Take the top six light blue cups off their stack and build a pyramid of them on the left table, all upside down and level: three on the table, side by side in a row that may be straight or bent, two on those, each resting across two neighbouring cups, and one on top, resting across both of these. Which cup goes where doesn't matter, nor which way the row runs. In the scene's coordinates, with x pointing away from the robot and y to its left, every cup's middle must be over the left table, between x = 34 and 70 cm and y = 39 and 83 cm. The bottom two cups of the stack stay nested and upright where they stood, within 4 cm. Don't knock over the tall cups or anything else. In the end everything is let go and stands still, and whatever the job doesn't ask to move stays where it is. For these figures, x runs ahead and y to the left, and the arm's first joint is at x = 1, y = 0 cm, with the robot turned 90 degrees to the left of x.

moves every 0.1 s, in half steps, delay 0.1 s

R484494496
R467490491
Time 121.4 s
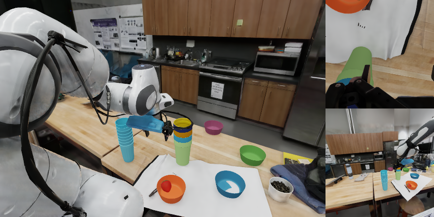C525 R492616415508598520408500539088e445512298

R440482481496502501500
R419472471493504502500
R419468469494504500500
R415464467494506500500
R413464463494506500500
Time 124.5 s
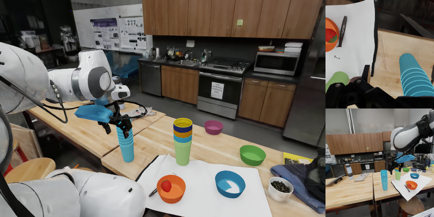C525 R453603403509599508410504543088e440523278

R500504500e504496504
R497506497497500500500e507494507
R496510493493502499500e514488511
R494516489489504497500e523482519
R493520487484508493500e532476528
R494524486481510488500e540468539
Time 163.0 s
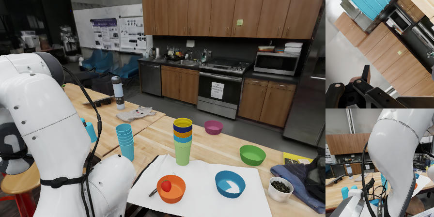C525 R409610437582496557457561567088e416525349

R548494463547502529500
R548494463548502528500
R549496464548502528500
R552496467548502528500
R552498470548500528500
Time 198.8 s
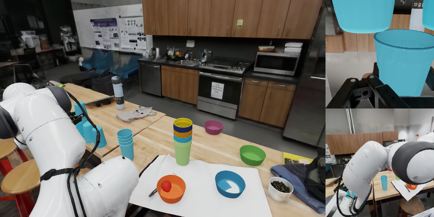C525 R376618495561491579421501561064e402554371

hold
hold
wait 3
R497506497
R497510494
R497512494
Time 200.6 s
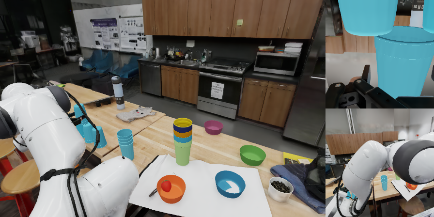C525 R374619492560492579420501560088e401554369

R471482458
R465472441
R462464427
R468460416497504494500
R475458408491504489500
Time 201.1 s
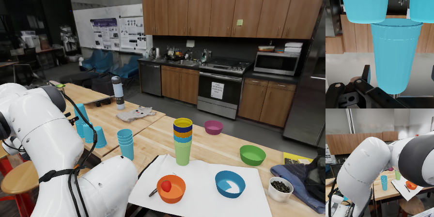C525 R366616481560492579420501560088e400551365

R489466428490504487500
R505470438481504476500
R520474445474506466500
R533480449467508459500
R539480449464508457500
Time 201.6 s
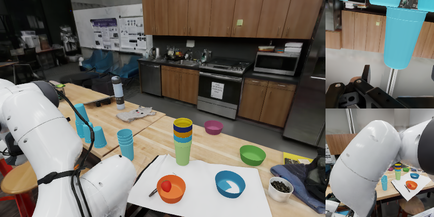C525 R366613471561493579423521561088e400545360

R542482451463508455500
R545482454464508454500
R547484457464508454500
R549484458461506454500
R549484458461506454500
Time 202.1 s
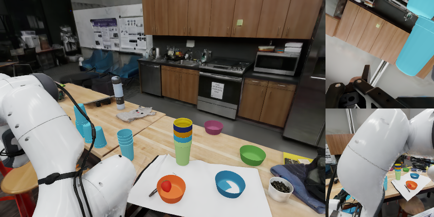C525 R372613464562495578434551555088e404539357

R547484457461506454500
R547484457463506455500
R547484457463506455500
R548484460461506457500
R548482460460506455500
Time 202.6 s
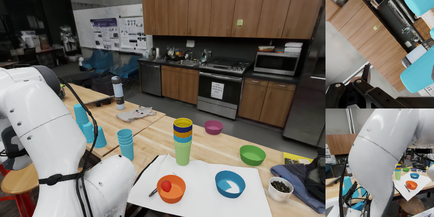C525 R380613458563497577454579541088e408533355

R546482461460504455500
R546482461461504457500
R546484461461504457500
R546484461461504457500
R545484463461504457500
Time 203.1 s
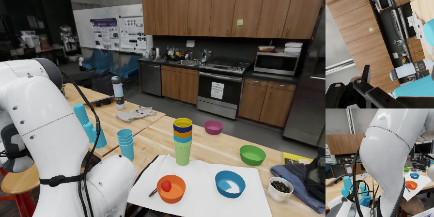C525 R389613450565499576481597518088e413528351

R545484463460502458500
R543484464460502458500
R545484465460502458500
R545486465460502458500
R543486467458502460500
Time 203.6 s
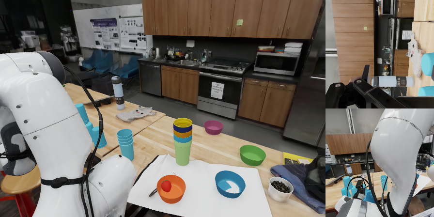C525 R396613444566500575508599493088e418523348

R543488467458502460500
R543488467458502460500
R543488470458502460500
R543490470457502461500
R542490471458500462500
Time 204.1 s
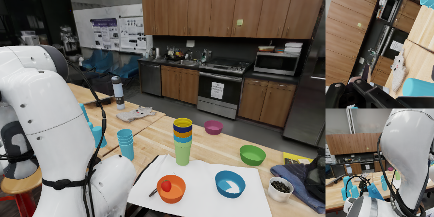C525 R403613438567501574531590470088e422520346

R542490471458500462500
R542490471457500464500
R542492471457500464500
R541492473457500464500
R541492473457500464500
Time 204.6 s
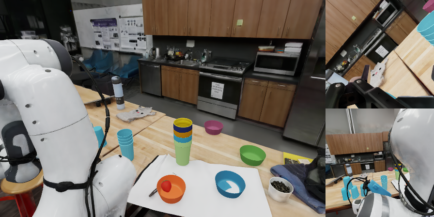C525 R412613430568503573553566447088e427516342

R541494473457498464500
R541494473456498465500
R542494474456498465500
R541492475456498465500
R544492478456498465500
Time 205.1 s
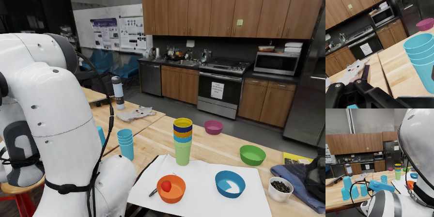C525 R419614425569505572566538435088e432514339

R544494481457498467500
R552498484457498467500
R559502488461498468500
R547500492471498478500
R543500505481498488500
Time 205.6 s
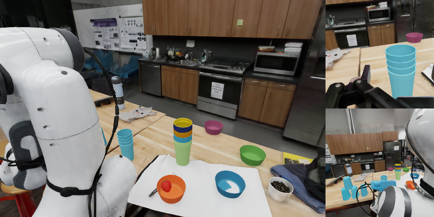C525 R430616420570507571571504429088e438511337

R536500515490498496500
R531500522494498497500
R529498525
R524498527
R513494524
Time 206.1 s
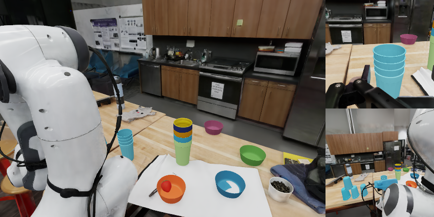C525 R436618420571508570570499429088e440511337

R509494525
R507494527
R510496530
R512496531
R509496528
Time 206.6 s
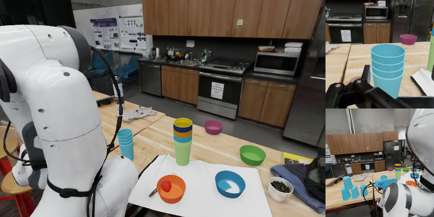C525 R439619422571508570570499429088e440511337

R505494524
R500494523
R497492520
R497492520
R497492520
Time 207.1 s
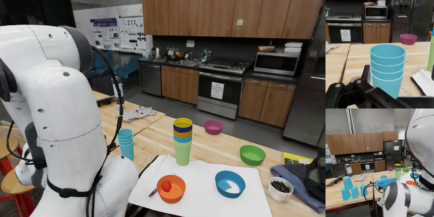C525 R439619423571508570571499429088e441511337

R499492518
R499494513
R497496509
R496498504
R496500501
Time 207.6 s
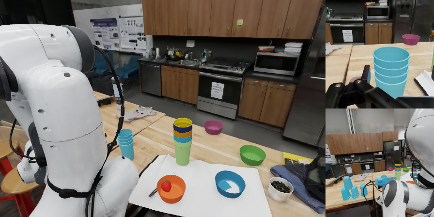C525 R439618425570508571571500430088e442511337

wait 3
R507502510
R514504520
R532506539
R546508556
R555510561
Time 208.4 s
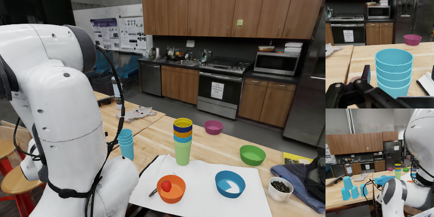C525 R442618429569508571572501430088e443511338

R556512560
R547514552
R539514543
R526512534
R517512525
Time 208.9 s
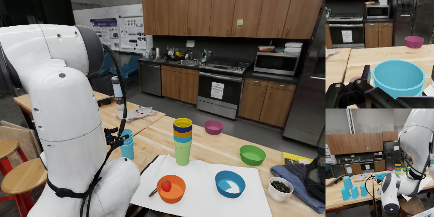C525 R452619439570509571571501430088e445511341

R507512515
R502510510
R499510507
R497508506
R499508504
R499510504
R499508504499500499460
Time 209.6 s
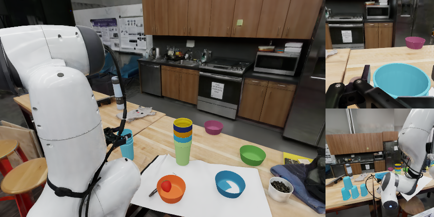C525 R453619440570509571571500430087e444511342

R500506503500500500460
R500504503500500500460
R501502501501500501464
R503484494501500501466
R504466490501500501466
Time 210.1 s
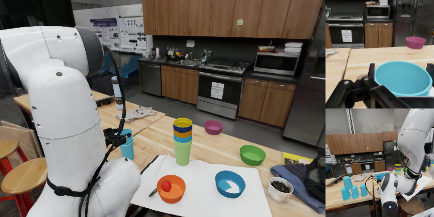C525 R453620441570509571571500430075e445511341

R504426484501500501466
R507386479
R510348476
R514324472
R516364466
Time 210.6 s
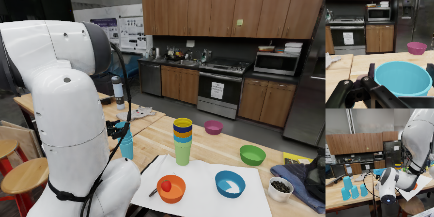C525 R452604443569508572572501430075e453509334

R500372466497506500490
R480380469496510499490
R449410481496512496490
R422438491497514497490
R407466498496514496490
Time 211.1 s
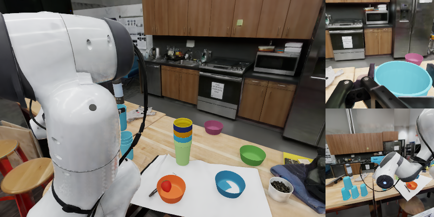C525 R447584442572509569569503428075e462508323

R421486498497512494490
R424514504496514493490
R427534504496516493490
R421548504497516494490
R436536499500514494490
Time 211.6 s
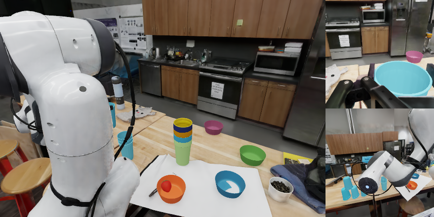C525 R434586445575511566566501425075e452509331

R456552494501514496490
R476566488503516497490
R486580483503516497490
R487564482503514497490
R490568482503514497490
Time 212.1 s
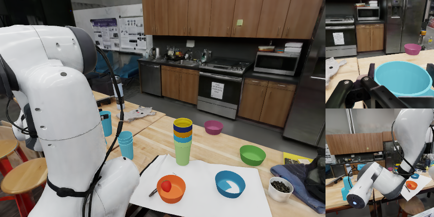C525 R429599446578510561562500421075e439512341

R490570482503514497490
R493580482503516497490
R493564482503514497490
R493568485503512497490
R493572485503510497490
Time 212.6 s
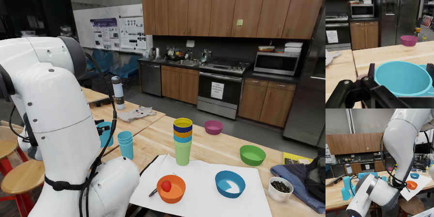C525 R428614446581510558558500419075e430518350

R496570485503508497490
R496574485501506499490
R496576485501506499490
R494566486
R494554489501506501490
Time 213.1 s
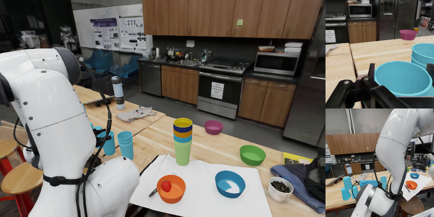C525 R429629445582508557557499418075e422524357

R494532489501506501490
R494516489500506503490
R496504487500506503490
R497498486500506503490
R498500484499504501514
